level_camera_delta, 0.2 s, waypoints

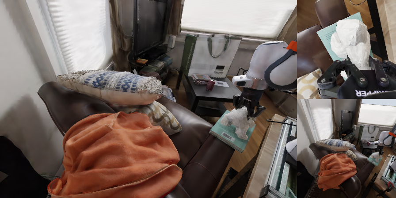R 505 425 485, 12 99 -8, 35 -12 -93, 48. Camera 717, 4 58 81, 100 -7 0

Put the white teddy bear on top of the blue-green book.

R498498502500500500462
